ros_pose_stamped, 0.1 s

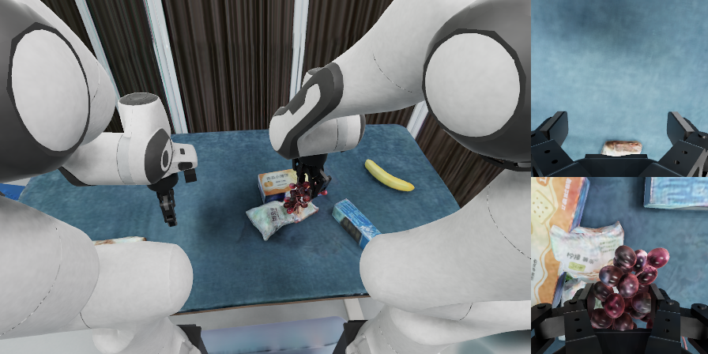R 371 -104 139, -2 2 -100, -86 -51 1, 45. L 313 258 121, 0 3 -100, -96 -28 0, 85. Camera -205 21 749, 71 -1 -70, -2 -100 0
right_pose: {position: {x: 0.3707, y: -0.1037, z: 0.1393}, orientation: {x: -0.869, y: 0.495, z: 0.013, w: 0.002}}
right_gripper: {position: 0.0451}
left_pose: {position: {x: 0.3131, y: 0.2585, z: 0.1209}, orientation: {x: -0.799, y: 0.601, z: 0.010, w: 0.010}}
left_gripper: {position: 0.0849}

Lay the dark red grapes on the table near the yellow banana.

right_pose: {position: {x: 0.3652, y: -0.1476, z: 0.1442}, orientation: {x: -0.850, y: 0.527, z: 0.000, w: -0.001}}
right_gripper: {position: 0.0222}
left_pose: {position: {x: 0.3194, y: 0.2266, z: 0.1179}, orientation: {x: -0.810, y: 0.586, z: 0.001, w: 0.000}}
left_gripper: {position: 0.0850}
